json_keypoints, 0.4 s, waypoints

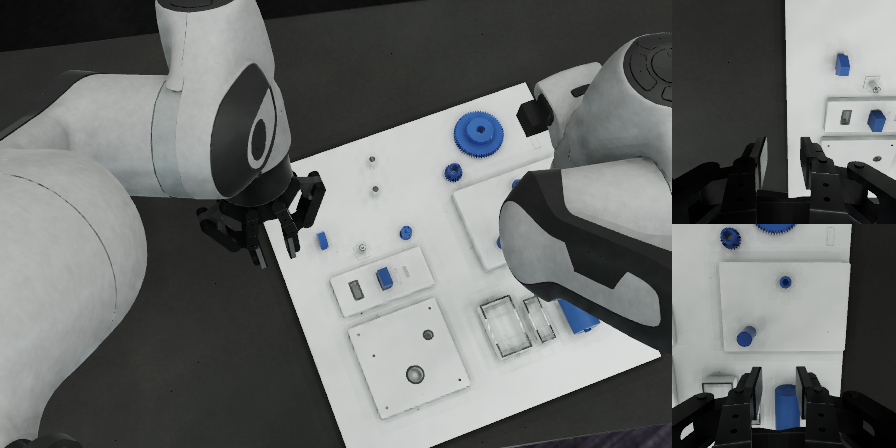R 414 -267 133, 1 0 -100, 18 -98 0, 26. L 436 43 127, -37 -5 -93, 16 -99 -1, 26. Camera 157 26 1007, 31 -6 -95, -18 -98 0
{"right": {"points": [413.4, -266.3, 253.4, 410.1, -244.1, 133.3, 418.5, -289.3, 133.5]}, "left": {"points": [480.2, 49.9, 238.6, 439.5, 20.8, 127.1, 432.1, 66.0, 127.4]}}

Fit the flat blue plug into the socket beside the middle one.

{"right": {"points": [449.3, -98.7, 214.4, 446.1, -75.6, 94.5, 453.8, -120.8, 94.3]}, "left": {"points": [441.5, 219.0, 286.0, 431.6, 193.4, 166.9, 423.4, 238.9, 166.8]}}
